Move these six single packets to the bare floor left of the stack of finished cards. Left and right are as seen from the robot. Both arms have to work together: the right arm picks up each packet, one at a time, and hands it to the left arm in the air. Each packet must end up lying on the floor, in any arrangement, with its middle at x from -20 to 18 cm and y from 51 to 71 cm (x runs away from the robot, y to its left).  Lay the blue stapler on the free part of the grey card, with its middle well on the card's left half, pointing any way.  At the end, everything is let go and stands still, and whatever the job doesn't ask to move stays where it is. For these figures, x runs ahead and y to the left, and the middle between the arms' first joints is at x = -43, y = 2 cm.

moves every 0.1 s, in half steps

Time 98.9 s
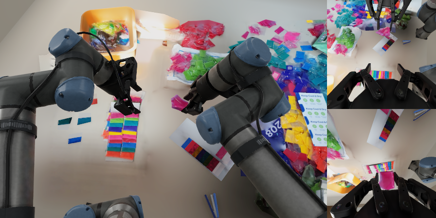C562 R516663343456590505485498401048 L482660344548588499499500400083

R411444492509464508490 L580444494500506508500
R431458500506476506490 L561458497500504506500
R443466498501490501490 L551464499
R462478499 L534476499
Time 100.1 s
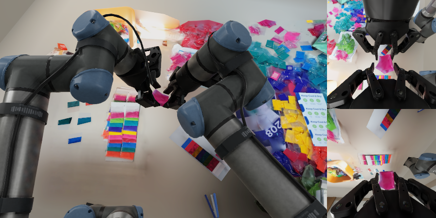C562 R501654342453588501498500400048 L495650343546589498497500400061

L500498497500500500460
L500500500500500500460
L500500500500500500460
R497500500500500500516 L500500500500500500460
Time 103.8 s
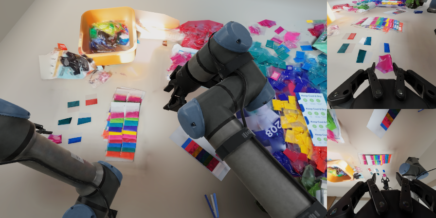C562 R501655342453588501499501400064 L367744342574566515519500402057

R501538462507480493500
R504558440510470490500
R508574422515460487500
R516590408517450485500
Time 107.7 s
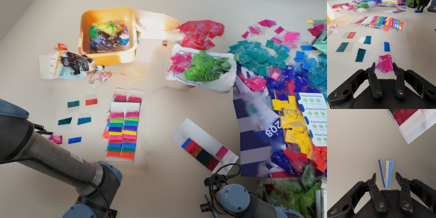C562 R552747267500600499598500521054 L367745342574566515519500402061

R500498500500500500460 L500500500500500500527
R501498501500500500460 L500500500500500500519
R501500501500500500471 L500500500500500500505
R499500501500500500476
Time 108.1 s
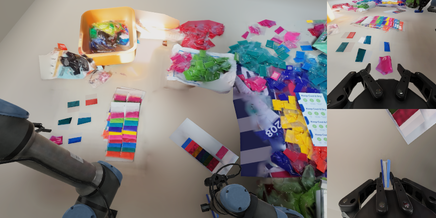C562 R552746268500600500598500521025 L367745342574566515519500402084

R500500500500500500476
R501500499500500500476
hold
hold
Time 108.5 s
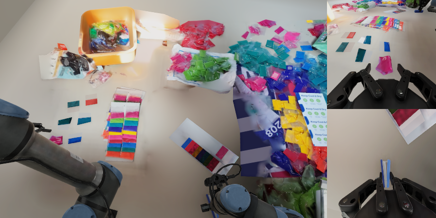C562 R552746267500600500598500521025 L367745342574566515519500402084

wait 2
R500480500 L500480500
R500460500 L500460500
R494436527500486500490 L497434500
R491428553500474500490 L497426500
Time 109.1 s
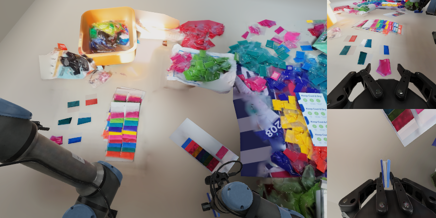C562 R552739270500600500597500525025 L367738341574565515519500402084

R488428577500466500490 L497426500
R489432581500466500490 L499432501
R488438585500466500490 L499436501
R489436587500466500490 L499434501
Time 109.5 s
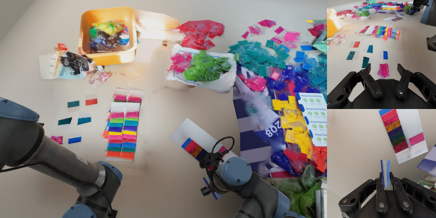C562 R550727285500600500589500546025 L367726341574565515519500402084

R490446577500466500490 L500442500
R490450568500466500490 L499448501
R495472537500478500490 L500470500
R498488517500492500490 L499486501
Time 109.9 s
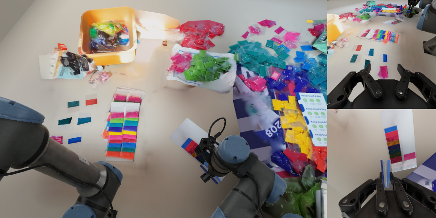C562 R548719295500600500580500560025 L367718341574565515519500402084

hold
hold
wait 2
R496500510
R484502543500494500490
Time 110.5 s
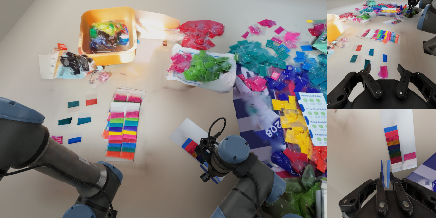C562 R548719297500600500580500560025 L367718341574565515519500402084

R468510588500490500490
R458524631500484500490
R458546662500484500490
R467568679500482500490
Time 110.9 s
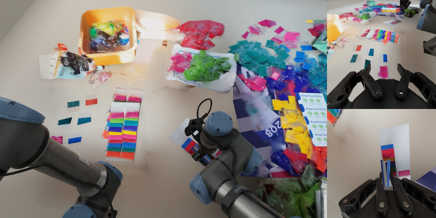C562 R541725321500600500574500567025 L367718342574566515519500402084

R480590680500482500490
R495598661500482500490
R504590629500486500490
R507562582500492500490
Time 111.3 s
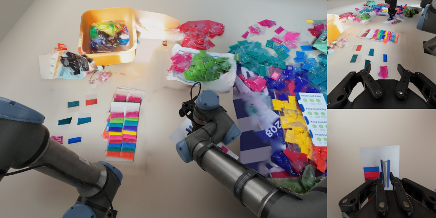C562 R540741348500600500567500574025 L367718342574566515519500402084

R504530537
R502508510
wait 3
R499502501
R500504500
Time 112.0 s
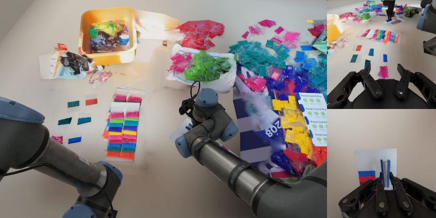C562 R540744351500600500566500575025 L367718342574566515519500402084

R500506500
R500506500
R501508499
R501506499
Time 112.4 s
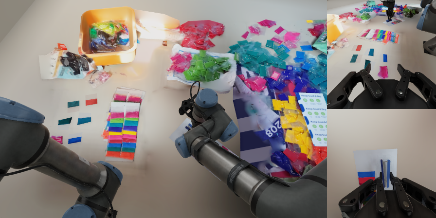C562 R540744351500600500566500575025 L367718342574566515519500402084

R501506499
R501506499
R501506499500500500540
R501502499500500500540
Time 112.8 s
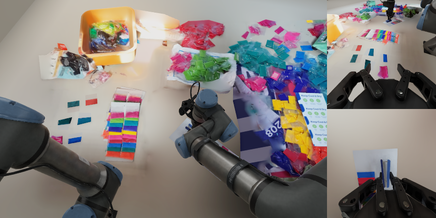C562 R540745351500600500566500575030 L367718342574566515519500402084

R501502499500500500540
R501500499500500500535
R501500499500500500522
R500500497500500500509
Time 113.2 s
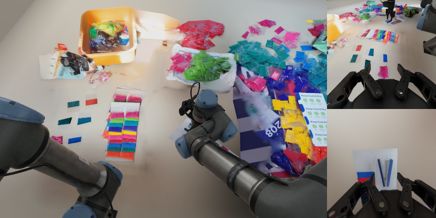C562 R540745351500600500566500575070 L367718342574566515519500402084

hold
hold
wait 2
R499460501500500500517
R499420501500500500517
